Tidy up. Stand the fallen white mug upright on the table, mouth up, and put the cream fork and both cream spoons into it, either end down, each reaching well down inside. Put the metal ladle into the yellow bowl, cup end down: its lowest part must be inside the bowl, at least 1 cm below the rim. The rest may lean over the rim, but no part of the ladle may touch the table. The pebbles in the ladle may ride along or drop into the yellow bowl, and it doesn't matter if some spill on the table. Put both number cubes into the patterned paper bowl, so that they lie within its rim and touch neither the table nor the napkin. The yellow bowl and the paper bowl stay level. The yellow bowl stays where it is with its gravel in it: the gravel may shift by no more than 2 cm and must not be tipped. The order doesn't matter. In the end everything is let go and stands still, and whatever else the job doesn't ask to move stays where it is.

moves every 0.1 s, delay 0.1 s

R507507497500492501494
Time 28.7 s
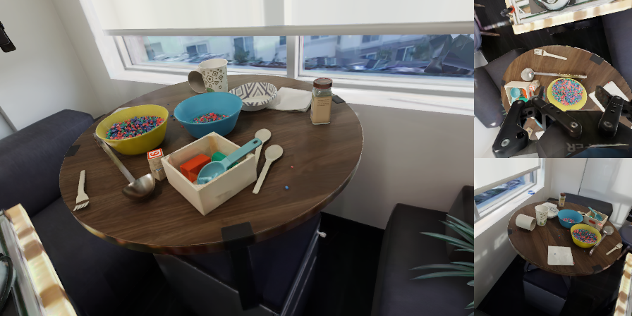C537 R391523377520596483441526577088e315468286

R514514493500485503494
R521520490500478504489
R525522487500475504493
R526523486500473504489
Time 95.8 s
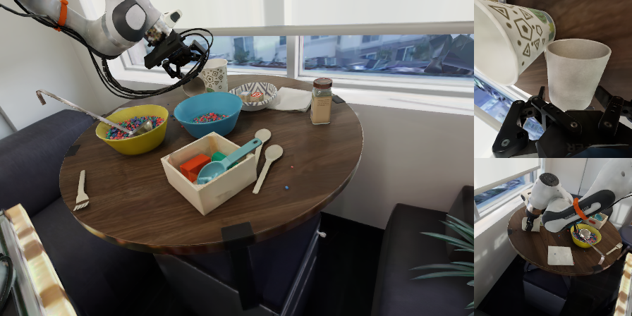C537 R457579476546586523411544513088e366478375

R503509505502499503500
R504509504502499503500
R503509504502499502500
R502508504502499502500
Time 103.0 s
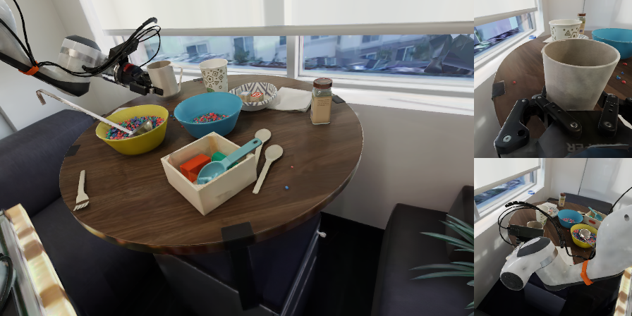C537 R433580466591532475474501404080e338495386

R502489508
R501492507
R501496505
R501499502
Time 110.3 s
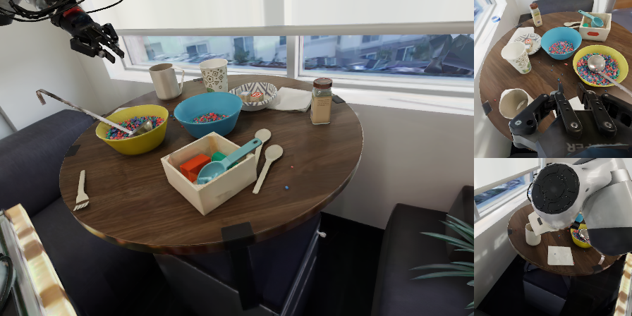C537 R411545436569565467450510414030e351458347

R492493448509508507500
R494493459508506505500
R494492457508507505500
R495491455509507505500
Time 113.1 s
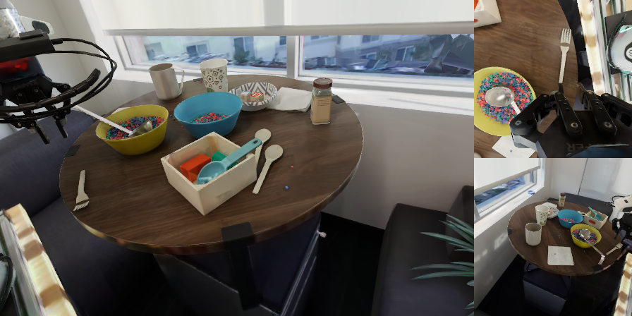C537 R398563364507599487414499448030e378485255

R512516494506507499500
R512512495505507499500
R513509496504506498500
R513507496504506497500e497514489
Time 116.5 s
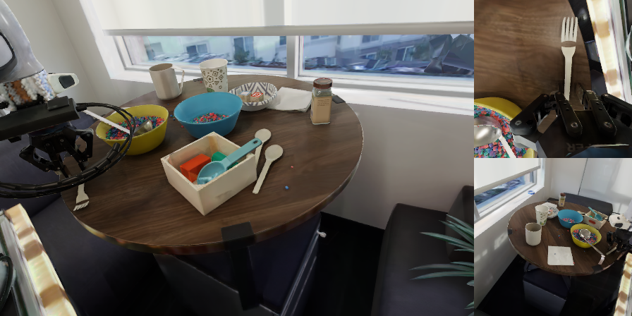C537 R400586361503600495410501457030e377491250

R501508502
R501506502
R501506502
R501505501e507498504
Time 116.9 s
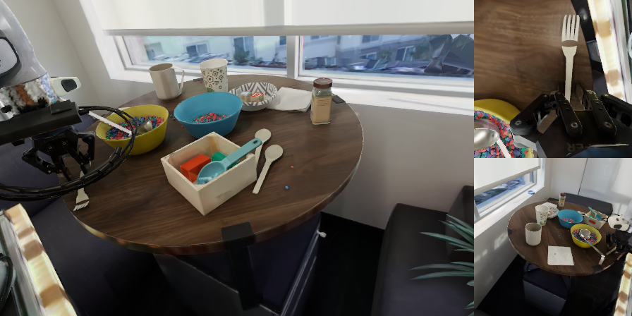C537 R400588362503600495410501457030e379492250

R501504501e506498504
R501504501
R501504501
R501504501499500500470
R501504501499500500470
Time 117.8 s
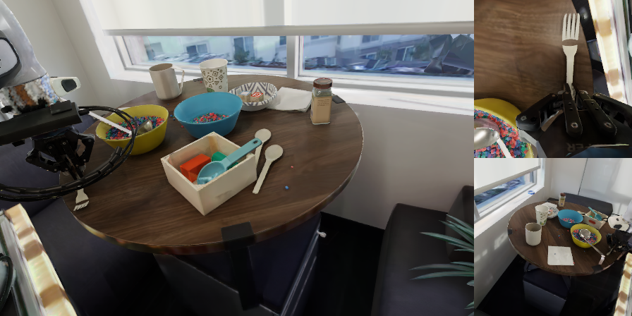C537 R400588362503600496410501457009e379492250

R500500500500500500492
R500488500
R500476500
R500453500
R500434498
R501422502502506500492
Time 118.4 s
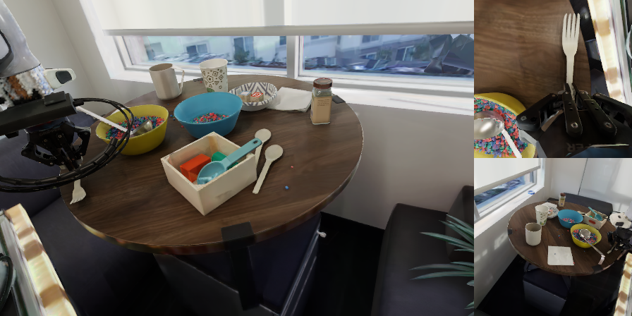C537 R400582363504600496409502458009e378494248

R501417507506510499492
R499422512509515498492
R497428514510519497492
R496435517511521496492
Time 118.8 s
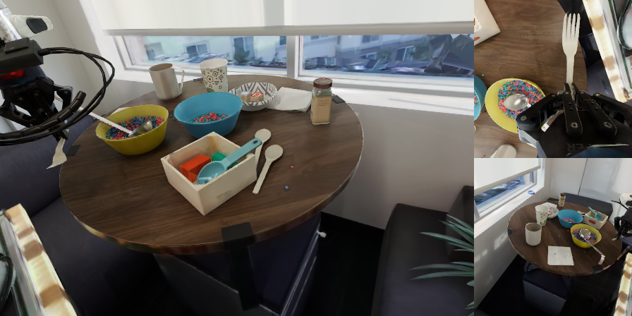C537 R402560365508600504405509469009e375498245

R495440519510522496492
R495448524510522496492
R495454530511522496492
R496464540511522496492
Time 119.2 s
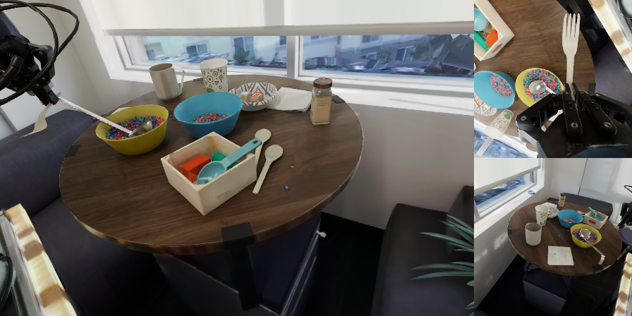C537 R403544371517598514402518494009e372497245

R496471547511522496492
R496482537506516498492
R497489540505515497492
R499492545505516497492
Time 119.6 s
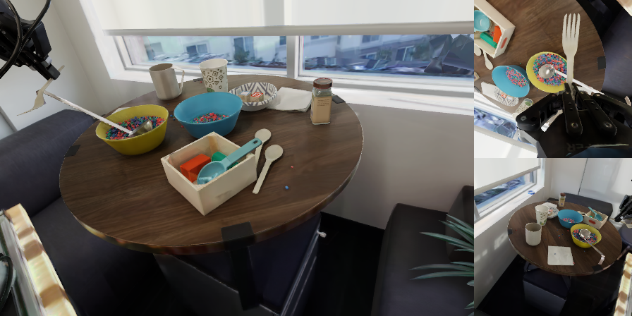C537 R403536381525594523404521517009e371491248

R500494542505514497492
R502495546504515495492
R503496549505516494492
R503496546504514494492
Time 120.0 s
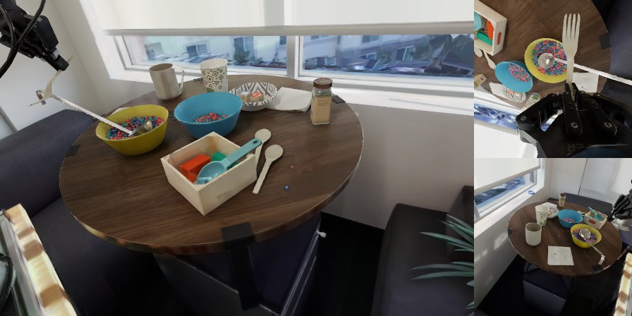C537 R403535392530591527408521534009e370482255

R503498549505515494492
R503498552506517494492
R503498547505515495492
R504499549505516494492
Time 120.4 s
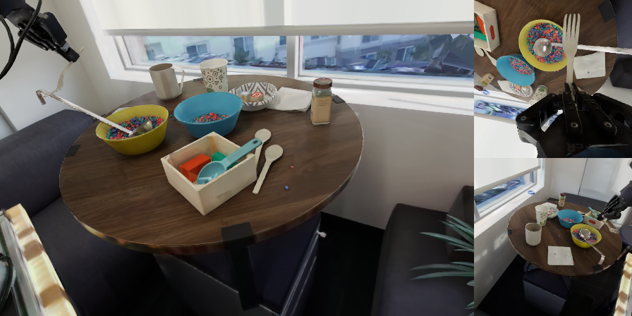C537 R403534404538588529416520550009e368471265

R506500552505517494492
R506500548505515494492
R505501551505516494492
R505502554506517494492
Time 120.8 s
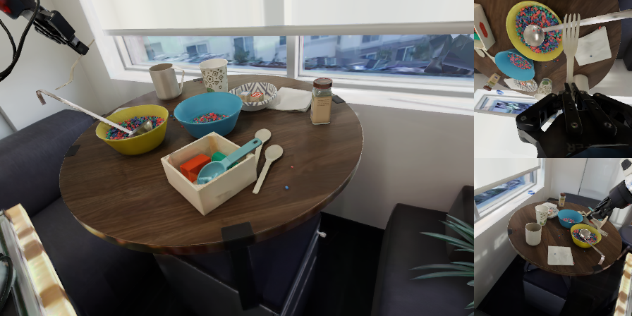C537 R404534415547584529426519564009e365462278

R504501550505515494492
R504503553506516494492
R503503556507517494492
R502503551506515495492
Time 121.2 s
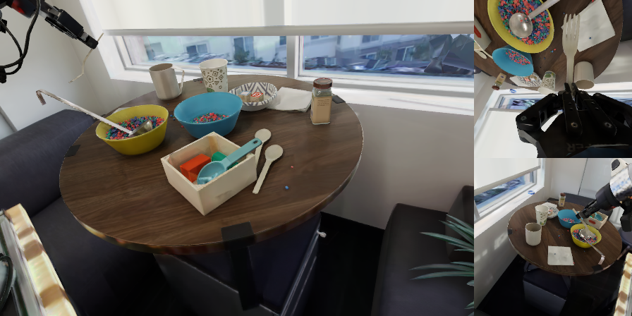C537 R406533426555579527439516578009e362456293

R502504555506515495492
R502505557506516494492
R502505551505515494492
R501506552505516494492
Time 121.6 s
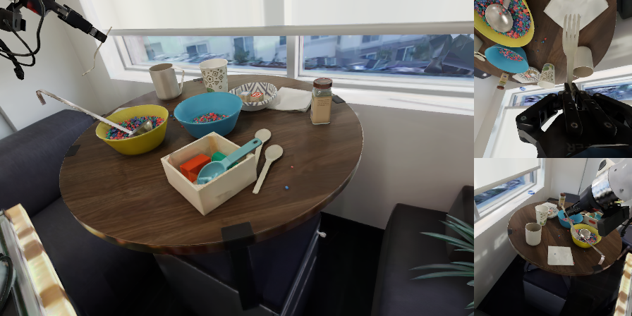C537 R407532439563574525453510587009e359452308

R501506550505516494492
R500505548505515495492
R499506537502511496492
R498506533501510497492
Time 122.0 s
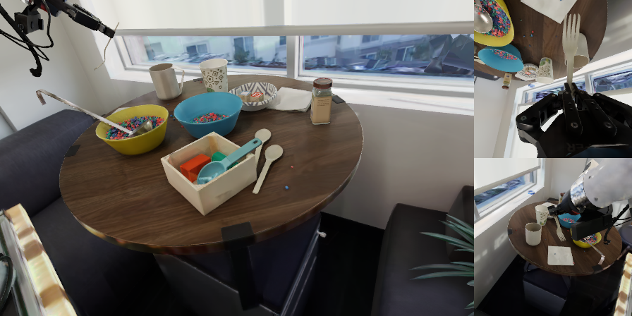C537 R408532451569569521467505594009e358452322

R498506529501509497492
R496505527501508497492
R495506525501507497492
R494507522500506497492
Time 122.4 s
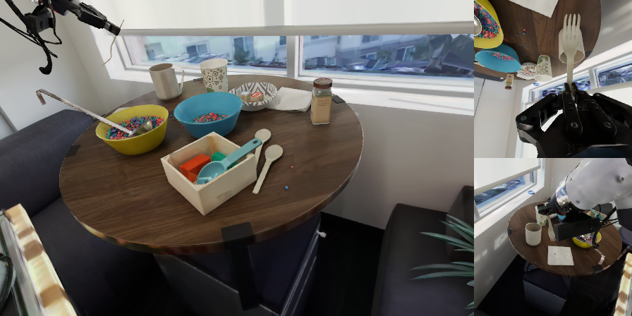C537 R410532457572567518475501597009e358453331

R493508520499505497492
R493508519499504498492
R492508519499504498492
R492507518499504498492
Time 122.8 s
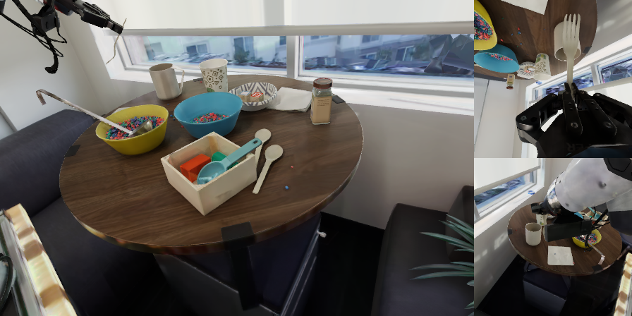C537 R410532461574565516480499598009e357454336

R491507515498503498492
R490508512497502499492
R490508509497501499492
R490508507497501499492
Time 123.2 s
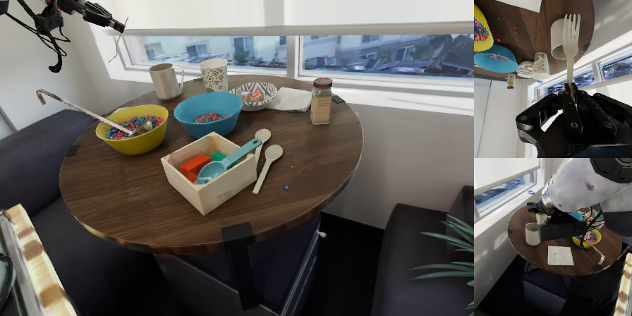C537 R411532463575564515483498598009e357455339

R489508506497500499492
R489508506497500499492
R490508506
R494506504
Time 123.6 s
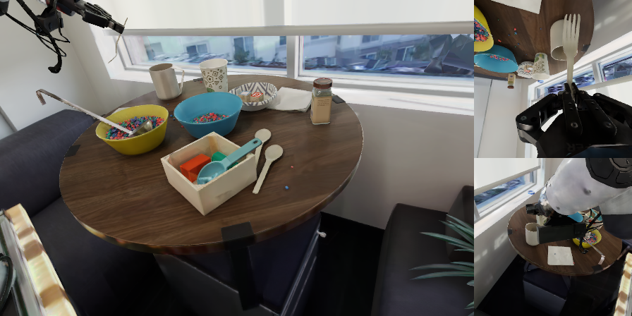C537 R409533464576564514483499599009e357455340

R498503502
R500501500
hold
R501499498
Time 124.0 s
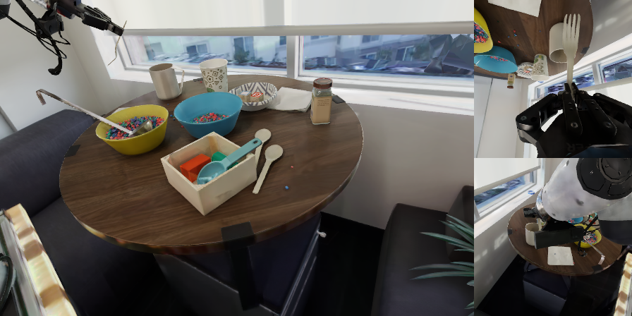C537 R408534465576563513483500599009e357456342

R501499498
R500500498
R500500498
R500500498
R500500498
R500500498
R500500498
R515499501501500496492
R530499504501500491492
R537499505502500489492
R543501509502500486492
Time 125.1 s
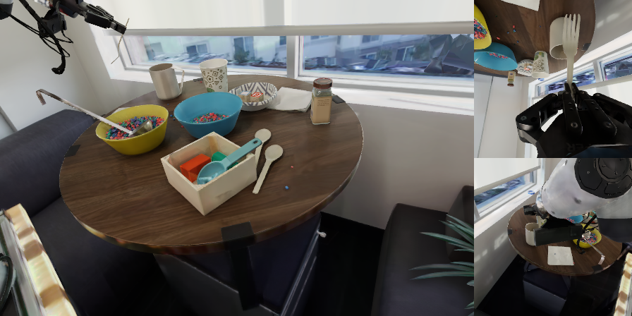C537 R412533465578561513484500599009e357456343

R545503512503499485492
R540504514503499486492
R542506516503498485492
R543507519504498485492
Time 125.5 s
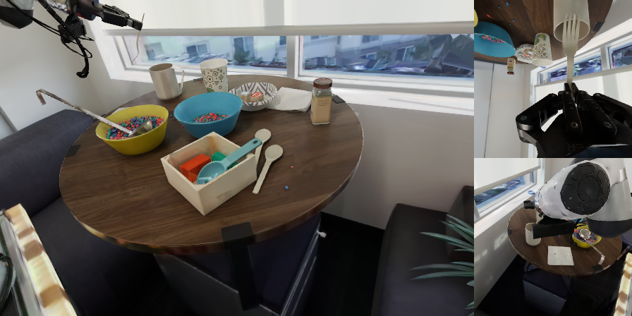C537 R425532465586549511486501599009e358458346

R538506520503497486492
R526521519503497491492
R514535518502497494492
R506534516501496496492
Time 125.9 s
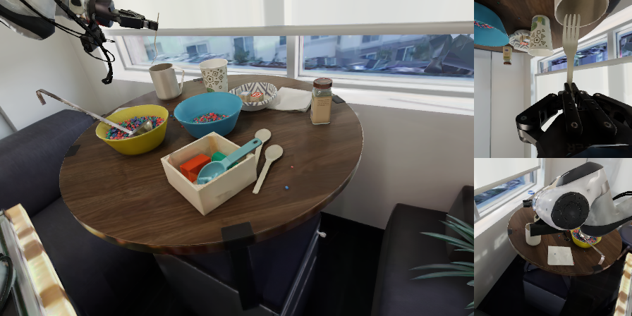C537 R436534466592538511487501599009e359460351

R501537515501496498492
R500536513501496499492
R499534512501496499492
R499527511501496499492
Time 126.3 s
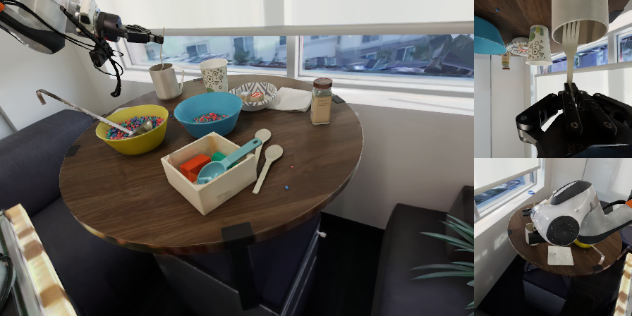C537 R436544467592537511487501599009e360463356

R499524510501496499492
R499521510501496499492
R499520509501496499492
R499519509501496499492
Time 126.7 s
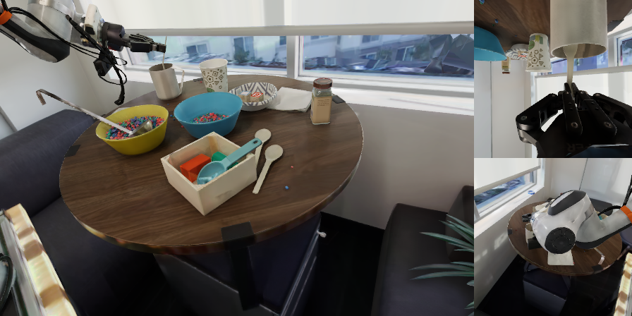C537 R436550468593536511488501599009e360464359

R499515509500496499492
R499514509500496500492
R499513509501496500492e504504506
R499514509501496500492
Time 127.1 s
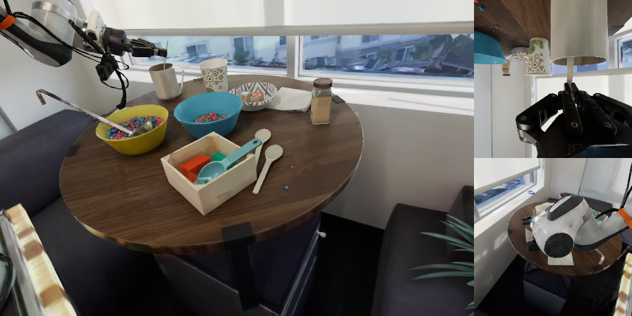C537 R436553468593536511488501599009e360465361

R499516509501496500492
R499514509500496500492
R499511509500496500492
R499509509501496500492
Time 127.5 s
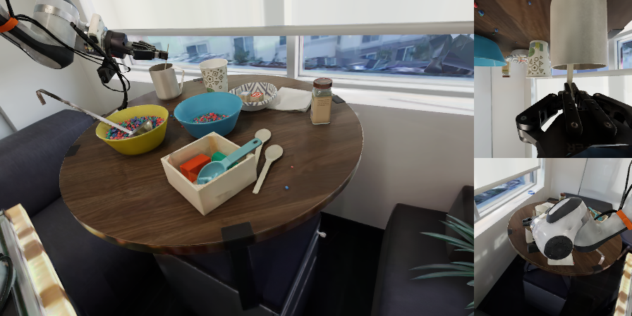C537 R436555468593536511488501599009e360466361

R499507509501496500520
R499507509501496500520
R499507507500496500519
R499505505500498500509
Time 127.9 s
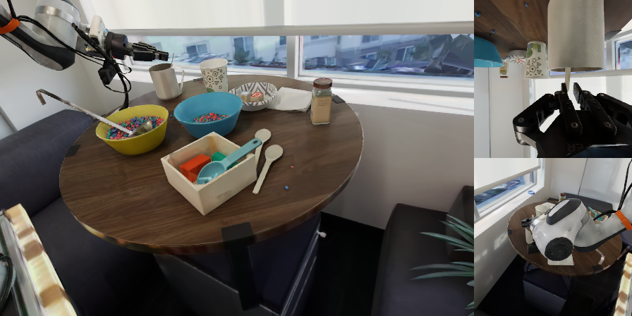C537 R436556469592536513486500599023e360466362

R500503503
hold
hold
R500498501
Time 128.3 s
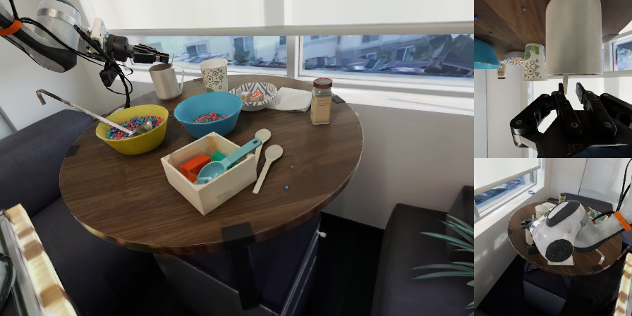C537 R436557470592536514484500599028e361467363

hold
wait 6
R485491496500500500493
R471481492499499500493
R478478478495497505495
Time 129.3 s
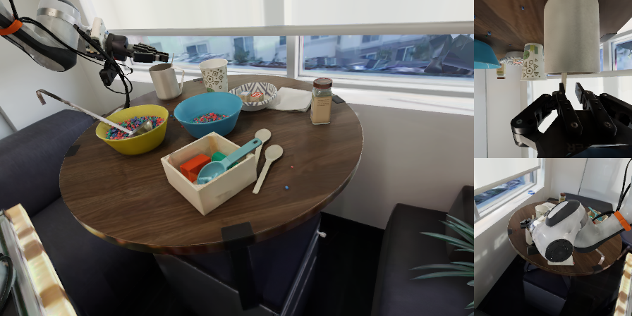C537 R435557471592536515484500599023e361466362

R491478462491496510500
R502483454490497511500
R514489449489495514500
R520496447488494515500
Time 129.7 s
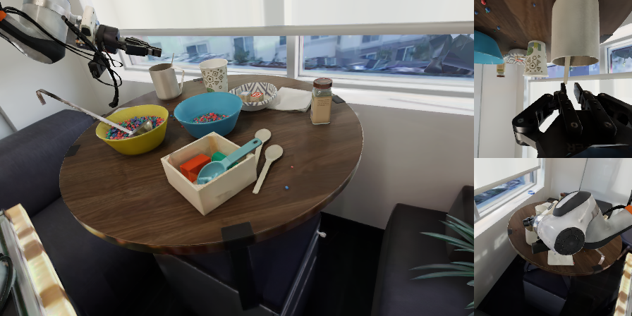C537 R432552466589542517480504598021e361462355

R522501449488494515500
R523502448488494516500
R522502449487494517500
R519502452488494516500
